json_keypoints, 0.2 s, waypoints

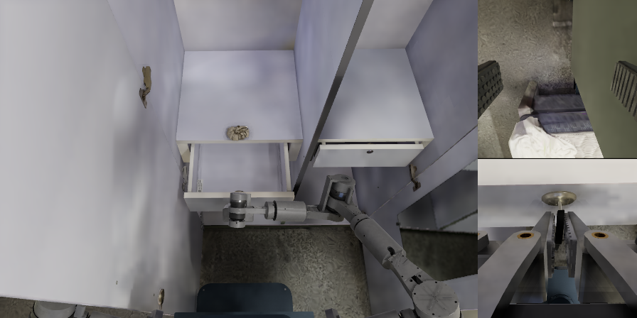R 410 12 -52, 46 -1 -89, -2 -100 1, 7. L 376 421 14, 1 -2 -100, -4 -100 2, 81. Camera 11 -1 1111, 46 1 -89, 0 -100 -1
{"right": {"points": [355.0, 13.6, 54.6, 410.2, 25.6, -52.2, 409.7, -1.8, -52.0]}, "left": {"points": [375.2, 422.9, 134.4, 374.0, 370.3, 15.4, 377.6, 470.8, 13.4]}}

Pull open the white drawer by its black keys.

{"right": {"points": [328.1, 13.8, 53.9, 383.1, 22.6, -52.9, 382.8, 2.6, -52.8]}, "left": {"points": [375.1, 422.9, 134.6, 374.2, 370.1, 15.6, 377.7, 470.7, 13.6]}}
